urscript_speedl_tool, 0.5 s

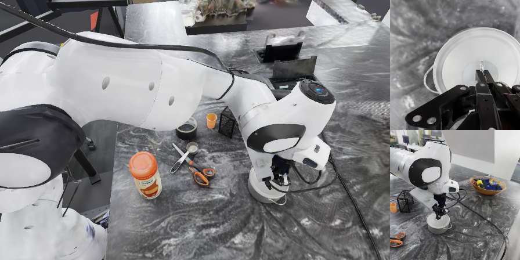R 228 622 319, 1 100 0, -15 0 99, 3. Camera 697, 0 78 63, 100 0 0

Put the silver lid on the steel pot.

speedl(in_tool([0.002, 0.000, 0.009, -0.01, -0.08, 0.00]), a=5)
rq_move(255)
